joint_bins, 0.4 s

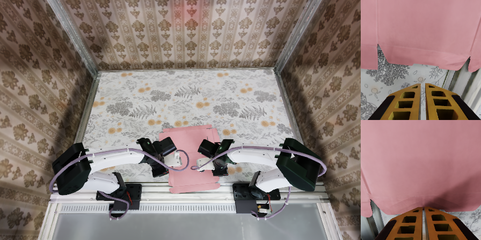R joints 59 79 35 -45 0 -33, 99 -143 14, 0 0 -100, 100 3 0, 0. L joints -60 76 38 -45 8 14, 88 106 40, -7 -17 -98, -96 -26 11, 0. Camera -169 0 946, 50 3 -86, 0 -100 -3

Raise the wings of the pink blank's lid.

128 128 128 128 128 128 0 108 138 131 129 117 134 0
